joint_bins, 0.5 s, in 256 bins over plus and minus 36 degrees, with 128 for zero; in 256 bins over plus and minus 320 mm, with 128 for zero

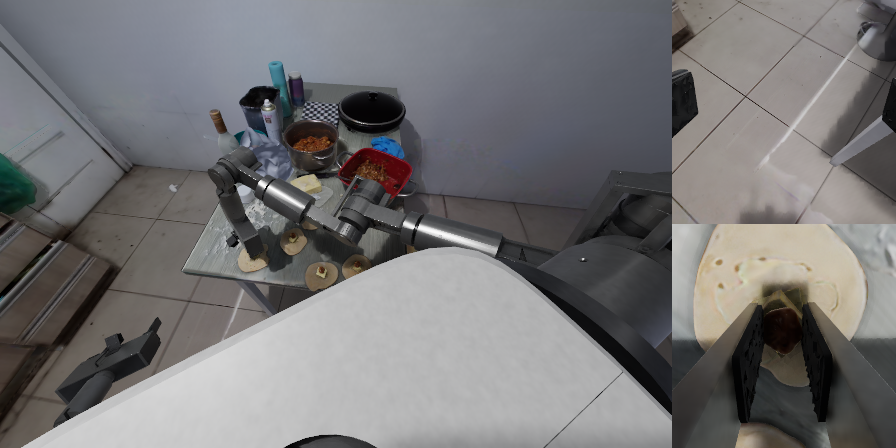R joints 161 -116 -113 -28 18 99 -65, 504 51 41, -2 8 -100, 98 18 0, 18. L joints -87 -37 165 -123 44 68 -98, 436 431 -24, 76 0 -65, 0 -100 0, 94. Torso joints 407. Base. Head -27 55. Camera 55 -30 715, 51 -26 -82, -46 -89 0

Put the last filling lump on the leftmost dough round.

128 128 123 132 132 123 129 90 128 128 128 128 128 128 128 254 128 128 128 128 128 128
